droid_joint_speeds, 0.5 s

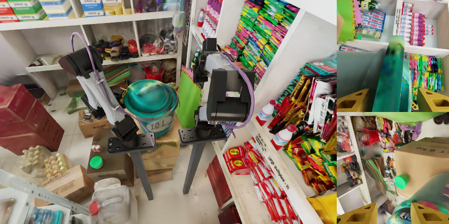R joints -12 53 36 -33 -10 84, 263 -184 146, 65 4 -76, -76 6 -65, 29. L joints 41 113 18 47 84 -47, 274 181 57, 71 -70 -8, 12 2 99, 42. Camera -373 54 638, 64 -10 -76, -15 -99 0

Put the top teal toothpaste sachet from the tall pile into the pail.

[0.00, 0.00, 0.00, 0.00, 0.00, 0.00, 0.68, 0.17, 0.00, 0.01, -0.06, 0.01, 0.05, 0.55]
